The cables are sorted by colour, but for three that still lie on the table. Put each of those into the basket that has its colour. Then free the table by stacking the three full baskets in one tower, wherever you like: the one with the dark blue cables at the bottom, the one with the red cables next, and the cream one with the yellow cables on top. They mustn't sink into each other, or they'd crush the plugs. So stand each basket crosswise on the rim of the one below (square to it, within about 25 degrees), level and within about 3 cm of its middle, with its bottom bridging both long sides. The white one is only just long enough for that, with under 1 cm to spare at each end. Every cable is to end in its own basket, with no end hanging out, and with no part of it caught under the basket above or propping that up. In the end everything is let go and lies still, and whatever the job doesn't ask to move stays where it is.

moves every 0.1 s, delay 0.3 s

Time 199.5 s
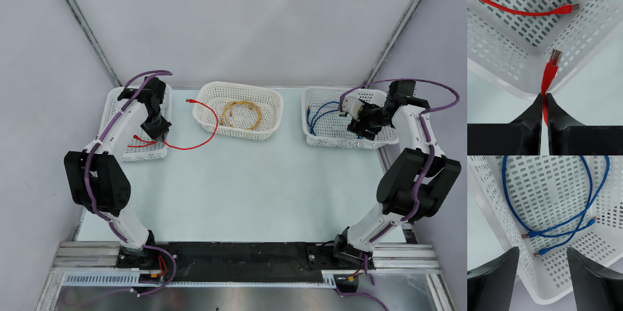C559 R608679384477584550531458585058 L430681376472592529568498573004

R490500476494490494500 L450499512497472504497
R495496483496495498500 L461500504496478504497
R496496485496497499500 L463500503496479504497
R496496486496498500500 L463500502496479504497
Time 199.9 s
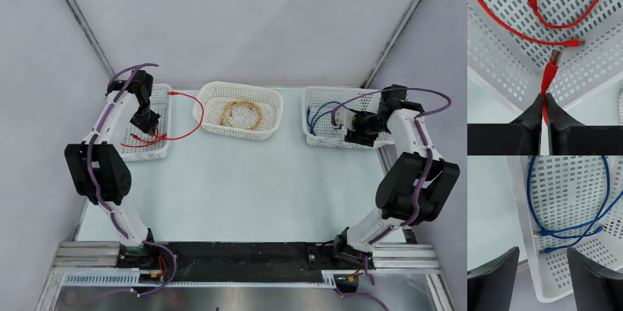C559 R605682379479588542515460590058 L420680382467592523551497586004

R495496486497498501500 L468499502496482504497
R495495488497498501500 L464501502496480504497
R496496491 L463502500495478503497
R496500494 L466504501495478503497
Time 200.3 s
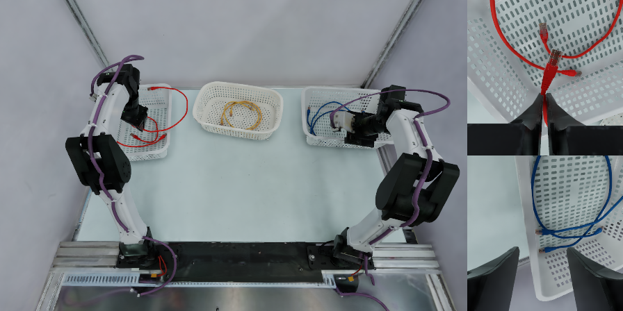C559 R605682378480589541511461591058 L409680387463592516532497595004

R498501498 L469507498495479503497
L476516492493484503497
R500500502 L481520491493489503497
R500500503 L486529492494493504497
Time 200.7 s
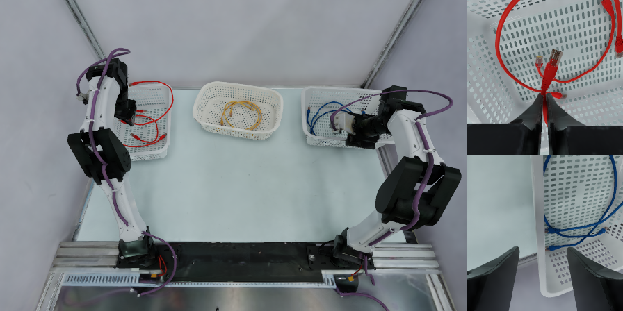C559 R604681375479590538510463592058 L399680393462592510513495599004

R500499503 L488538493496496504497
R499499503 L491542493496497504497
R499499503 L492542494498498504497
R500499503 L491535500502498505497
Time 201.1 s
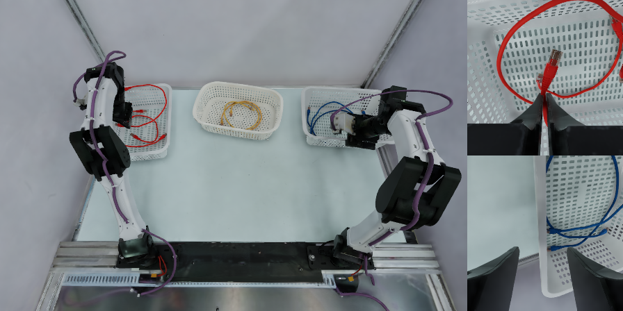C559 R604681374479590538510464593058 L395687393462592502504499600004

R500500503 L492536500502499505497
R500500503 L493521500502499505497
R499499503 L494507501502500505497
R500500503 L494499500502500505497
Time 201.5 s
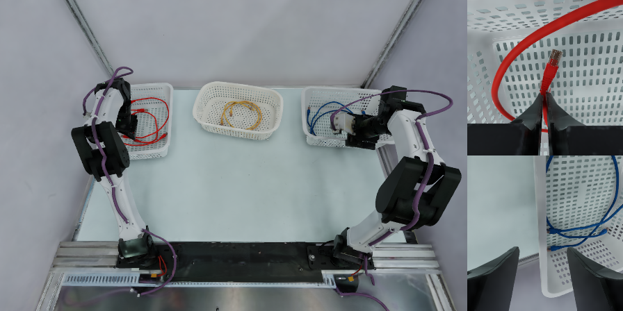C559 R604681374479590538510464593058 L394703391462593497502503600004

R500500503 L495498497500500505497
R501500502 L495498495499500504517
R501500502 L496496493499500504517
R501500502 L496496493499500504515
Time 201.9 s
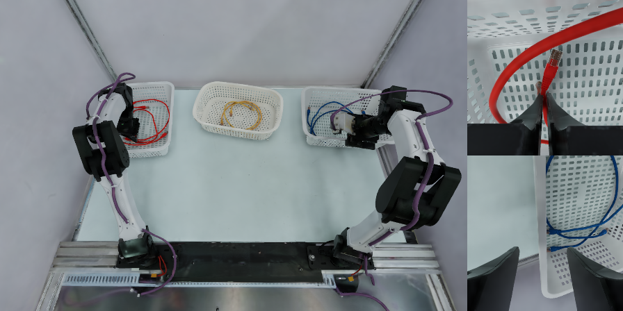C559 R603681374479590538510463593058 L394707392462592500501501600004

R501500502 L498496493498500503500
R500500502 L498492497
L499492499
L499494499
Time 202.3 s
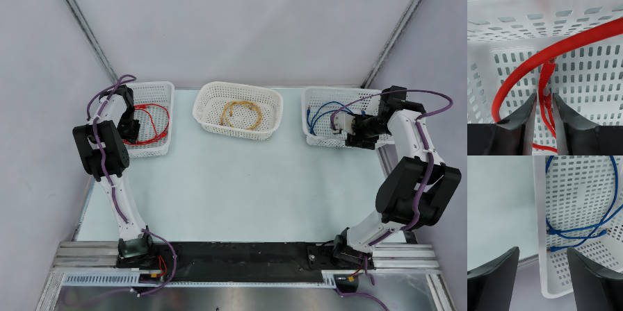C559 R603681375479590538510463592058 L393708391460591499501502600019

L500481499
L501468499
L501456501
L501450501
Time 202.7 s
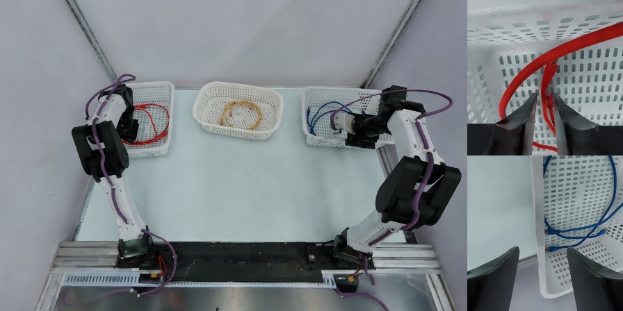C559 R603681375479590538510463592058 L392707390458591499501502600019

L502451496
L503453493
L503469491496500498500
L506477483497499500539
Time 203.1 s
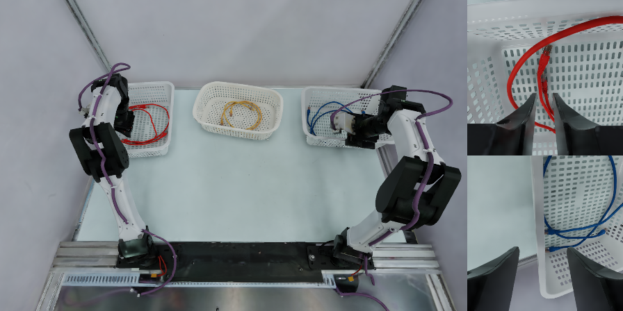C559 R603681375479590538510463592058 L392694393457590502501499600019

L508485476498498501539
L509489478499498502527
L510482478508496506500
L511484479515494511500
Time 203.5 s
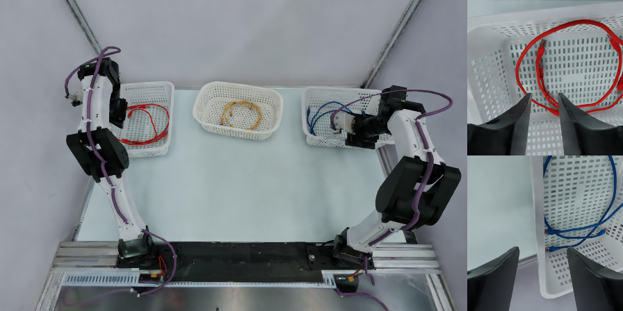C559 R603681375479590538510463592058 L392679391456590504501496600044

L513495475519492513500
L511497481525491515500
L508502487527491516500
L505507491525491514500
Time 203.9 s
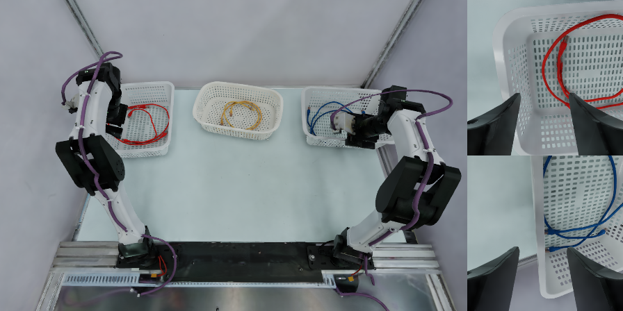C559 R603681375479590538510463592058 L395674379451587505498493600058

L504508496522492512500
L502508500519492510500
L502509502516493508500
L502509502513495507500
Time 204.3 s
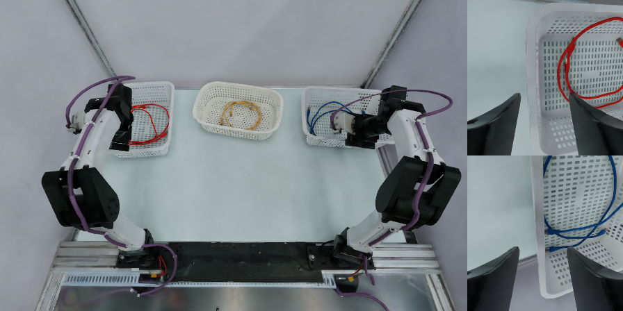C559 R603681375479590538510463592058 L400674367439577519495473596058

L501508502510496506500
L501508502508496505500
L502508502507497504500
L503509500506497504500
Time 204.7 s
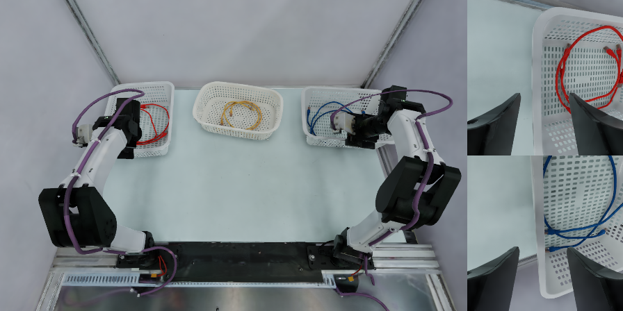C559 R603681375479590538510463592058 L401675364432568526494459591058

L503510499505497503500
L502509500504498503500
L501508503503498502500
L501508504
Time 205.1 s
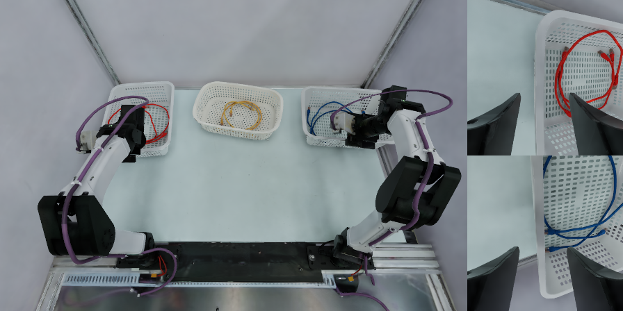C559 R603681375479590538510463592058 L401676362428564528493453588058

L501508506
L501508505
L501509505
L502509504
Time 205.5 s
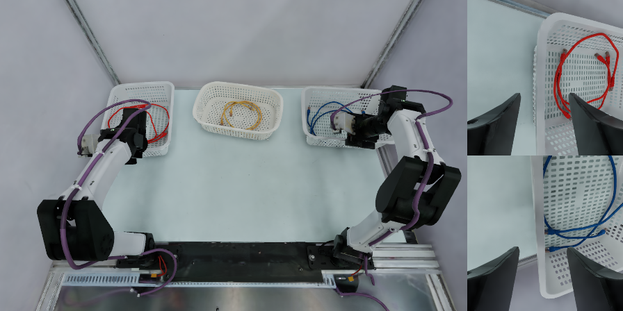C559 R603681375479590538510463592058 L401676361427562529492450586058

L501509503
L501508502
L500504500
hold
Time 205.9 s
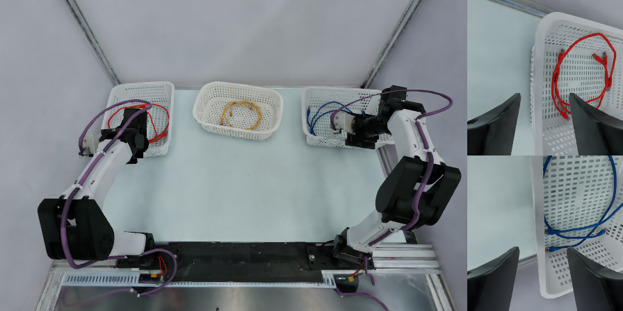C559 R603681375479590538510463592058 L402676362427561530492449586058

hold
hold
R504514503
R507528507
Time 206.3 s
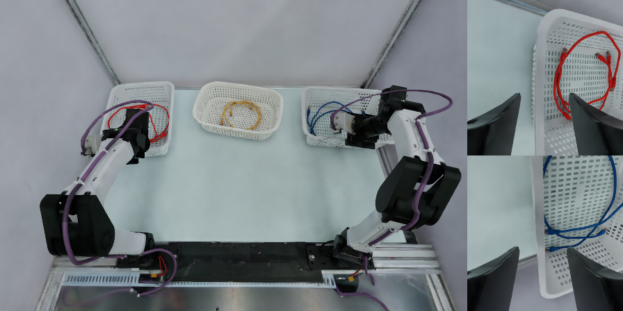C559 R603681375479590539510463592058 L402678363427561529492450586058

R508537509499499500500
R507544508
R506540508
R505533508
R504527507
R503521504
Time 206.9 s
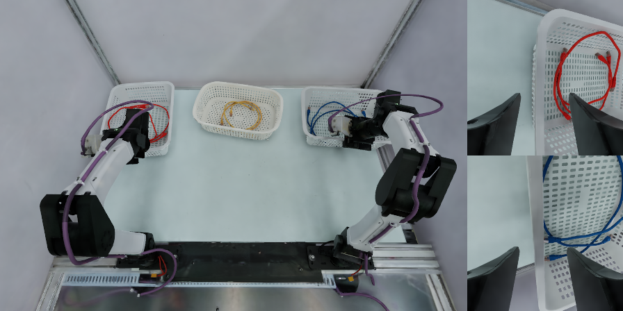C559 R605689378478590537509464593058 L402678363427561529492450586058

R501515500
R500511497
R500510495499500500474
R499510494498500501474
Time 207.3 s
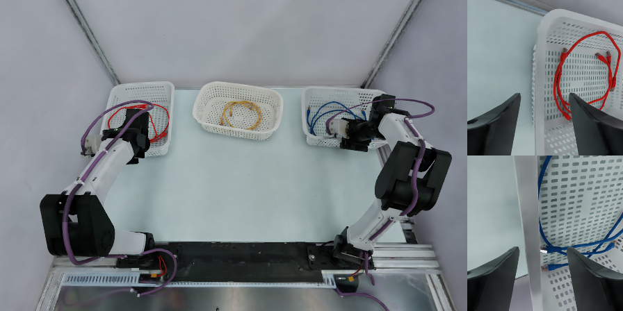C559 R606696382479590539509462592058 L402678363427561529492450586058

R499510493498500501482
R499508493
R500505496
R501502498
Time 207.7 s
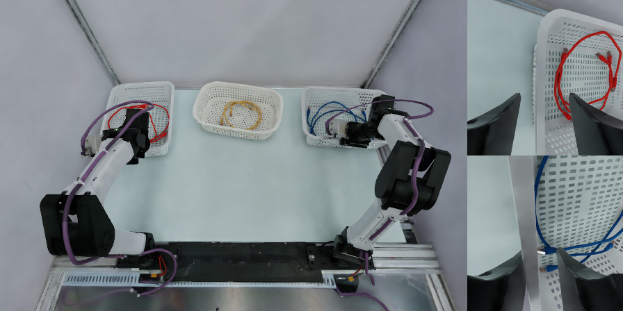C559 R606696382479590539509462592033 L402678363427561529492450586058

hold
R501499500501500500468
R500499500500500500468
R499499500500500500481
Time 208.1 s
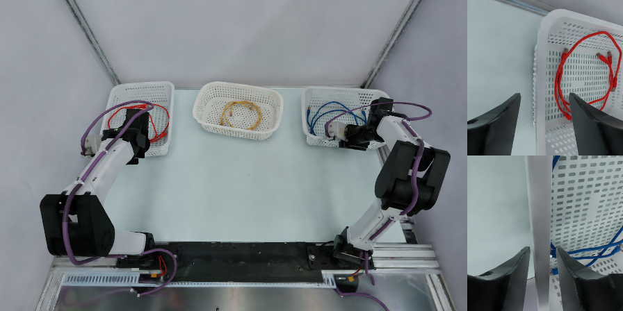C559 R606698380479590538509464593032 L402678363427561529492450587058

R499499500500500500492
R499499500500499500492
R499499500500500500492
R499488500
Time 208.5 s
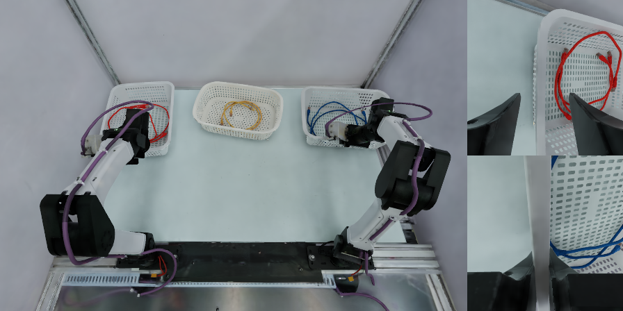C559 R606698381479590538509463593009 L402678363427561529492450587058

R499477500
R499477500
R499479500
R500482503
R501483504
R501483504
R501483504
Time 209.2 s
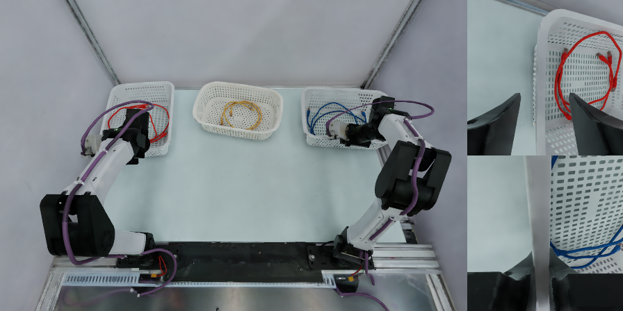C559 R606697379478591536509466593009 L402678363427561529492450587058

R501484505503500499492
R501486506504500499492
R502488507505500499492
R502490507505500499492
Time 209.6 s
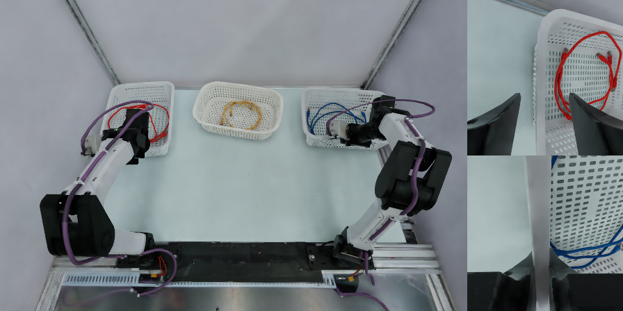C559 R605696379478591534509467594009 L402678363427561529492450587058

R501491507504500499492
R501494506504500499492
R501497506
R501499504
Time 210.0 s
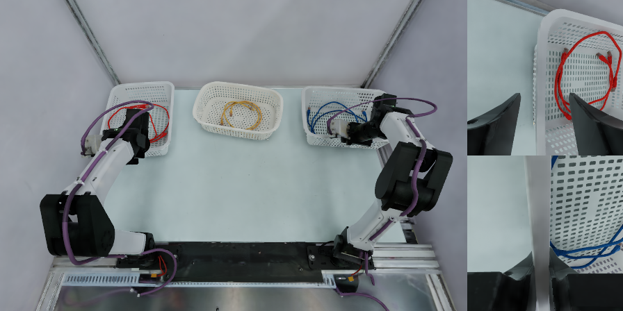C559 R605694379478591535509466594009 L402678363427561529492450587058

R501501503
R500501502
hold
R499502500
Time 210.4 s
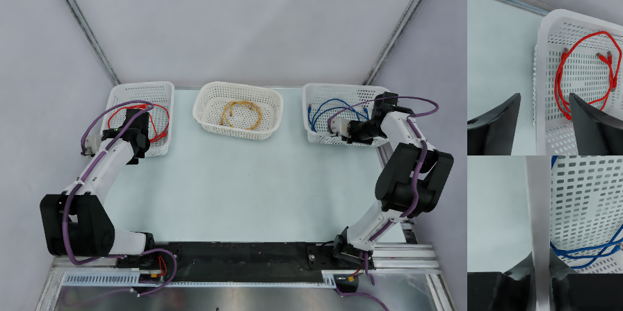C559 R606692380479590537509464593009 L402678363427561529492450587058

R499503499
R499503498
R499503498
R499503498
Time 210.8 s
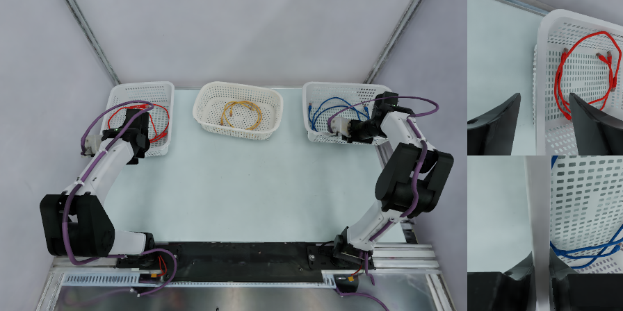C559 R606692381479590538509463592009 L402678363427561529492450586058

R499503498
R491500485499497501492 L498512505500502500500
R483497473499494500492 L496524510500504500500
R476495463499492500492 L495535514500506500500
R473491461499489500492 L497542516499505499500
R471491460499488501492 L499542520499504498500
R469495458497487501492 L502541523499503497500
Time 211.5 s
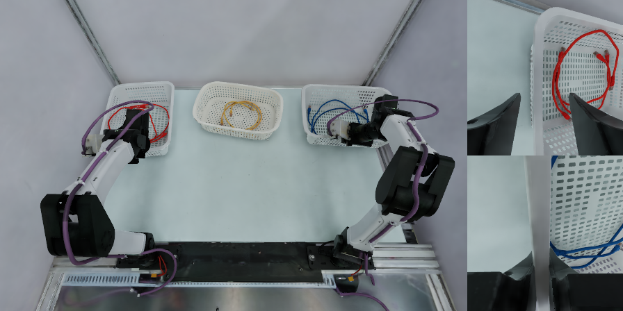C559 R604692377479590538508463592009 L402679364426560531495449586058

R476502465495490501492 L502533517500502497500
R476503464495490501492 L502525509500502497500
R476503462495490502492 L502517503500502497500
R472503455494488502492 L501515501499501497500
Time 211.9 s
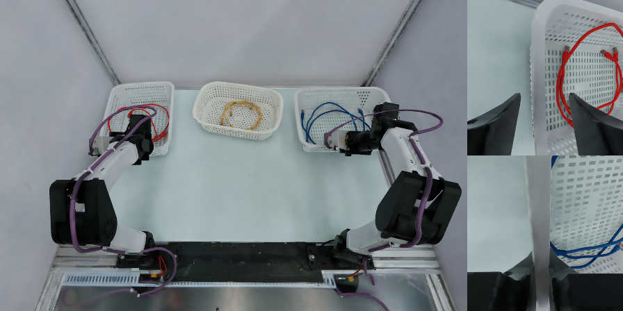C559 R597687366477589540500459591009 L400688369426559532498450587058

R476502463494490502492 L501515499498501496500
R474501464495489502492 L501515498497501496474
R473503462494489502492 L502515498497501497474
R470505455493489501492 L503512498497501498482
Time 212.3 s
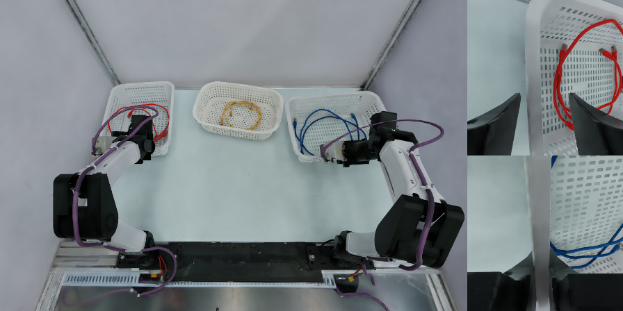C559 R591685357474589538492459591009 L400690371426559534498448585058

R475505462493491502492 L502507499
R474505463493490502492 L501501500500501499468
R473506463492490501492 L501499501500501500468
R468507458491489501492 L500499500500500500481
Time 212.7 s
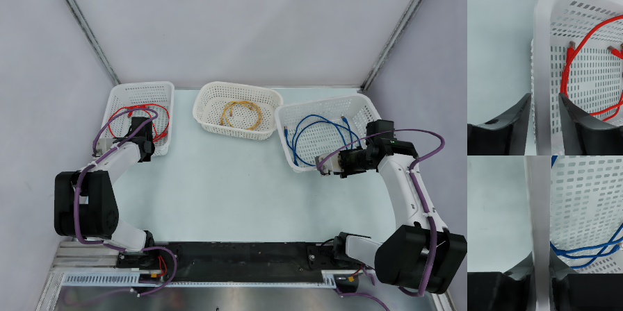C559 R584682348471588537483457589009 L401693370428561533497450587033

R474507465491491501492 L500499499500500500488
R475507466491493500492 L500488499500500500488
R473509468490494500492 L500476499500500500488
R470510467490494499492 L500468499
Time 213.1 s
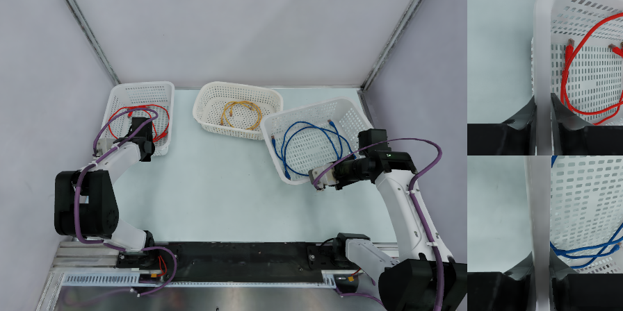C559 R573679338465587534471456585009 L401694370429562533497450587013

R469508467491493498492 L500454500
R473509472492495497492 L499443501
R479510477492498495492 L499440504504499501490
R478511481492498495492 L499435505507498501490
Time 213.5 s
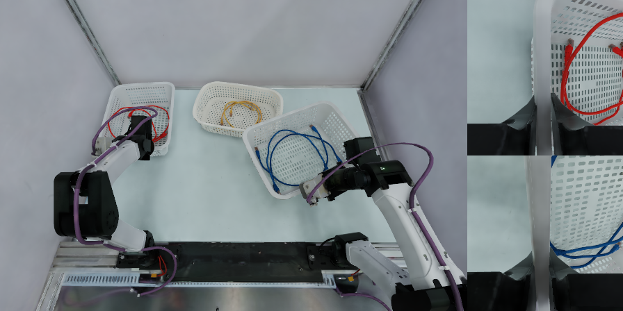C559 R564678331460587530464455582009 L401692370429563532498453588013

R476510486493499494492 L498432505508498501490
R477508490495499494492 L498434506509498501490
R472507496497499494492 L498445507511498501490
R468504502500499495492 L498459506511497501490
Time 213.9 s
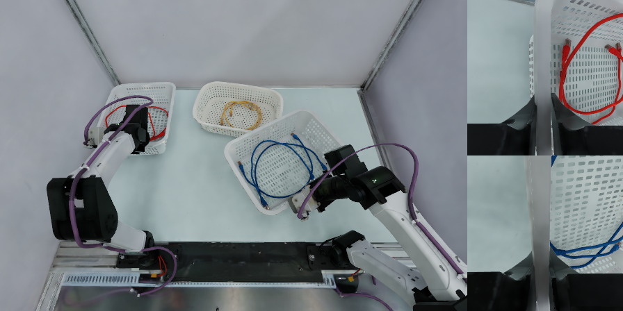C559 R553678323457587522455458579009 L401681369430565529499459591013

R464502506501498496492 L499470505510497501490
R459499510503498497492 L499472507510497501490
R455495515504498498492 L498470510512497501490
R452492517506497499492 L498469512514497501490
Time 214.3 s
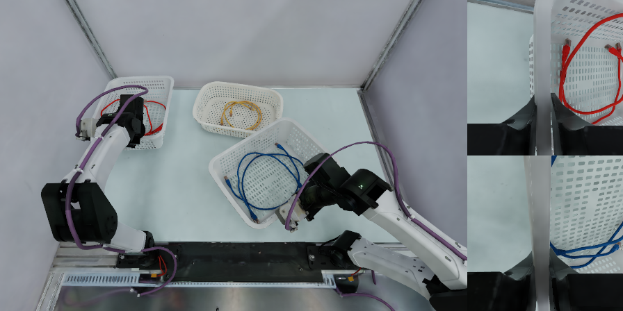C559 R543680317457589513446463576009 L401673368430565528499460591013

R462492518506499500492 L498471512514497501490
R462494518506498500492 L498478509511497501490
R461495517505497499492 L497486506508497501490
R453496517505496499492 L497494505504498501490
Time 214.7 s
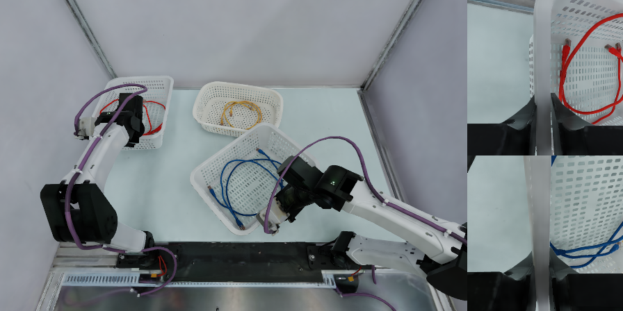C559 R530681316459591508439466572009 L401671368430565529499458591013

R460497516505496499492 L497499502
R460497515505496500492 L497500500
R459497515505496500492 L498501500
R452498515505494499492
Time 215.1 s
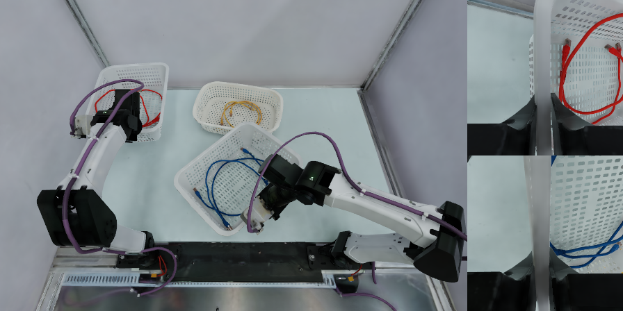C559 R518681318458591505435466568009 L401666370430563533497451587013

R450501514505493500492
R452503513505492500492 L500502500
R462505512505493500492 L500502500
R469506511505494500492 L500502500
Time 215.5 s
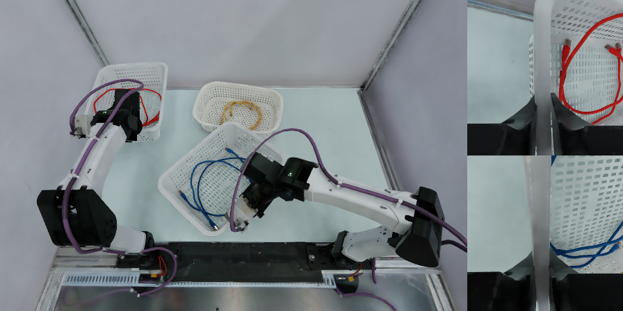C559 R507681319458591503431466564009 L401666370429562533497450587013

R476509510505495500492 L500502500
R479512509504496500492 L500502500
R481520509504498500492 L501502500
R482527508504498500492 L501502500
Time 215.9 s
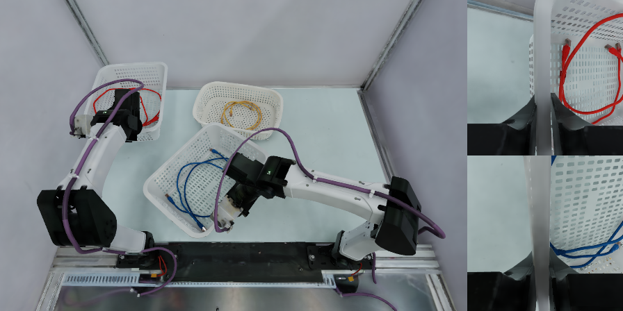C559 R498683320458591501427465559009 L400666370429562533497450587013

R486537507503499500492 L501502500
R492547506503499498492 L500502500
R496540505502500497492 L500502500
R496526506502500498492
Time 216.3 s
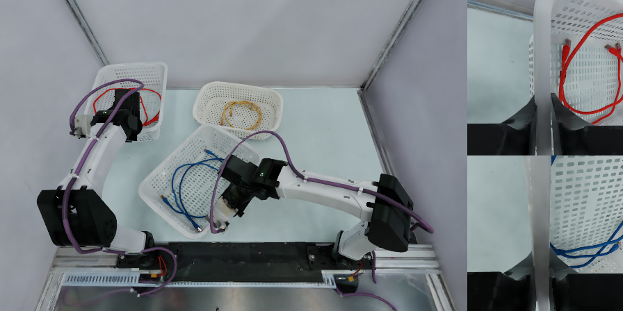C559 R493687321456590502427463557009 L400666370429562533497450587013

R494512506503500499492
R494507506503500500492
R496508505503500498540
R498509504502500498540
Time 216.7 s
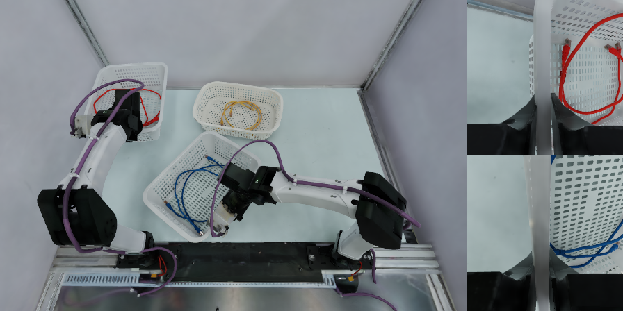C559 R493696321457590501426464557009 L400666371429562532497451587013

R500510503502500497540
R505512502501500494512
R508512500500500494508
R508508499499500495500
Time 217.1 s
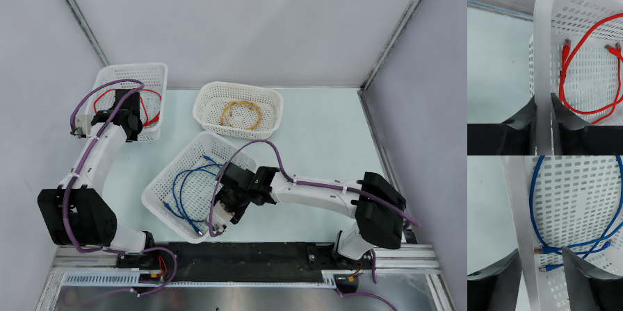C559 R490695322453588503428459556048 L400666371429562532497451587013

R508504499499500496500
R507502498499501497500
R506502498499501497500
R509487495501500502500
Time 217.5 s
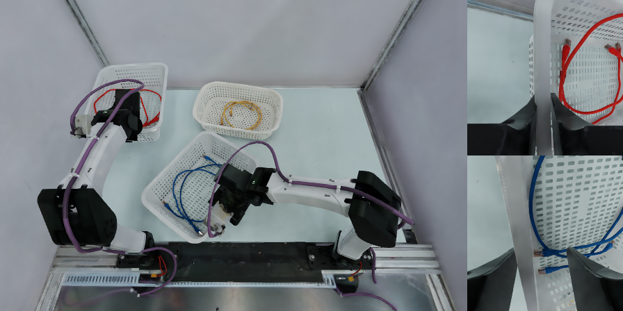C559 R490697323455589504426461555057 L400666371429562532497451587013

R511472492503500507500
R512466491504500509500
R518460487504500511500
R523462485504500510500
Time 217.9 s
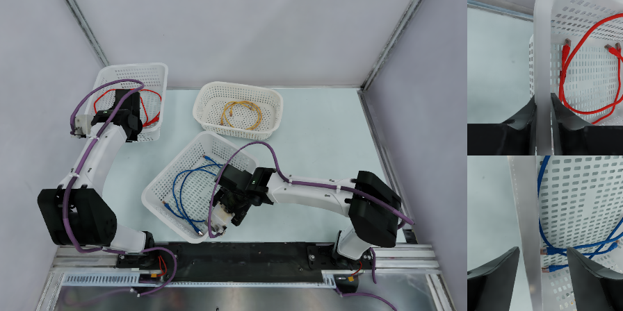C559 R492697323457590504426462555057 L400666371429562532497451587013

R527471484503501508500
R534481482500501503500
R539489482498501498500
R541497483496501495500
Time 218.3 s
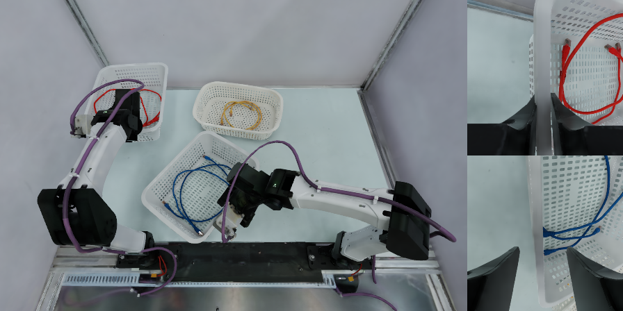C559 R497685320448585508430452552057 L400666371429562532497451587013

R545503481495501493500
R546505480495501492500
R545506481495501493500
R533505486496501495500
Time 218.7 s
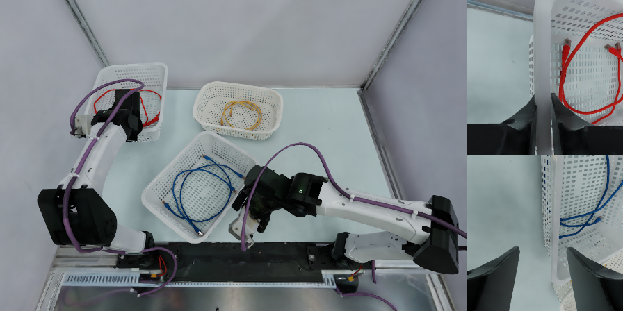C559 R508679314447585508430451552057 L400666370429562532497451587013

R529506489496501495500
R525506490497501495500
R524506491497501496500
R522505491497500497500
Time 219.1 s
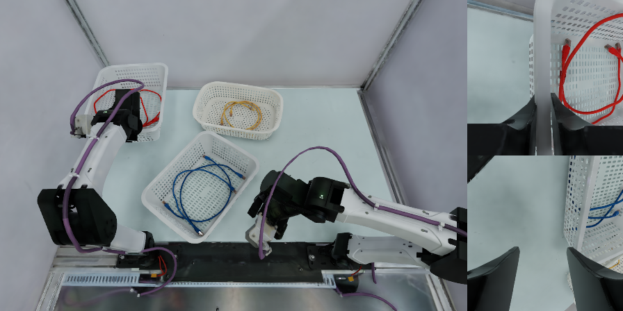C559 R517679310451587507428456553057 L400666370429562532497451587013

R519504493497500497500
R516505494497500497500
R514505494497500498500
R513505494497500498500
